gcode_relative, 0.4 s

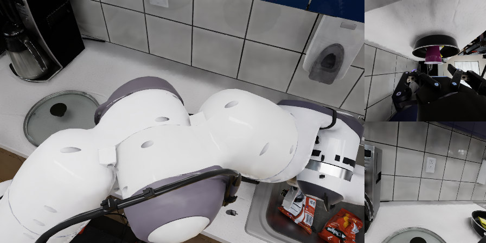R 456 -283 143, 23 85 -48, -97 25 -3, 87. Camera -6 -304 873, 56 23 -80, 38 -93 0

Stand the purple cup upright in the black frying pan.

G91 G1 X-0.4 Y-3.8 Z7.1 A-0.1 B0.2 C-0.2 S87.4
